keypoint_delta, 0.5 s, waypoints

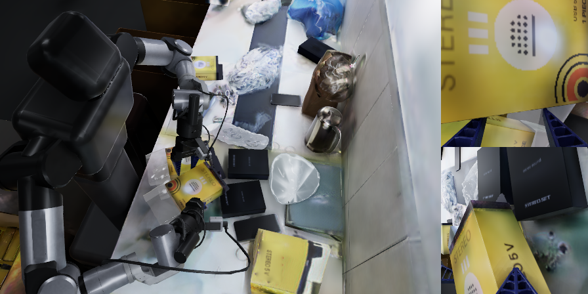R -57 1003 420, 36 59 72, -2 78 -63, 0. L -130 999 546, -9 84 -54, -76 -41 -51, 58. Camera 1159, 0 84 55, 100 0 0

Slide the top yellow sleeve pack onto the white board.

R490524436515498492513498493 L515524433483499506497502499
